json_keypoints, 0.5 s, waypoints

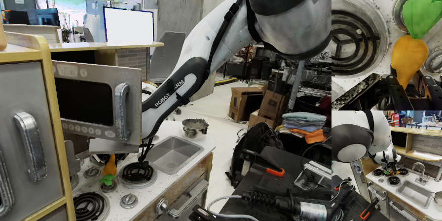R 750 48 33, 22 -8 -97, 58 81 6, 29. Camera 222 402 476, 59 -72 -36, -76 -65 4
{"arm": {"points": [723.9, 58.1, 149.2, 736.0, 28.3, 31.0, 764.4, 68.2, 34.0]}}

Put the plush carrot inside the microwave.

{"arm": {"points": [672.1, 25.0, 225.3, 692.3, 6.8, 108.0, 704.1, 23.2, 109.2]}}
